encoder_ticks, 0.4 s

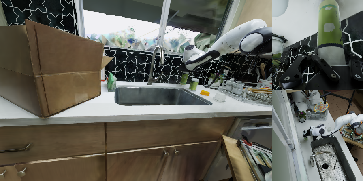R joints -36 35 -15 -78 -40 143 70, 680 518 404, 74 0 -67, 0 100 0, 60. Camera -515 418 510, 81 49 -33, 54 -83 10
1635,2446,1878,1163,1596,3672,2842,60

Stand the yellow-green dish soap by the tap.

1635,2430,1884,1157,1596,3654,2838,40
